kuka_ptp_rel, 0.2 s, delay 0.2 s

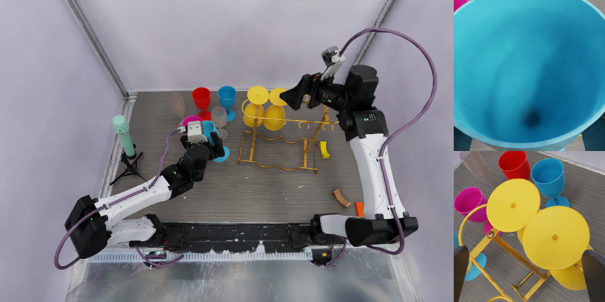R joints 3 73 89 -31 -36 8, 352 -181 423, 75 63 -21, 58 -77 -28, 87. L joints -51 66 42 6 -41 -29, 300 92 226, 96 -14 -26, -6 -96 28, 74. Camera -162 11 973, 49 2 -87, -1 -100 -3

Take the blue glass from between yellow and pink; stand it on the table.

R: PTP_REL {A1 0.24, A2 1.19, A3 1.69, A4 -2.40, A5 0.22, A6 -6.20}
R: GRIP(87.0)
L: PTP_REL {A1 -0.15, A2 4.93, A3 -0.92, A4 5.67, A5 -1.24, A6 4.32}
L: GRIP(60.7)
